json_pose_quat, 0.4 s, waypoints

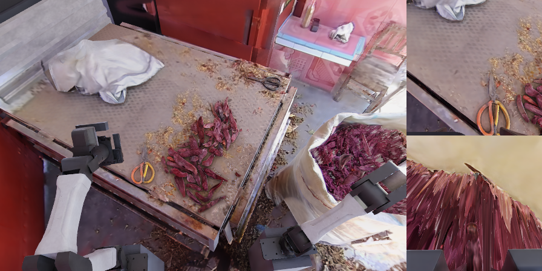R 196 -836 48, 24 -66 -71, -94 -34 -1, 20. L 337 306 215, 72 -1 -69, 0 -100 2, 73. Camera -127 -5 971, 57 -4 -82, -10 -99 -3
{"right": {"position": [0.196, -0.836, 0.048], "rotation": [0.215, 0.755, -0.535, 0.312], "gripper": 0.020}, "left": {"position": [0.337, 0.306, 0.215], "rotation": [0.007, 0.920, 0.005, 0.392], "gripper": 0.073}}

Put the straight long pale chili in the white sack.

{"right": {"position": [0.198, -0.843, 0.045], "rotation": [0.229, 0.754, -0.525, 0.321], "gripper": 0.033}, "left": {"rotation": [0.007, 0.920, 0.005, 0.391]}}
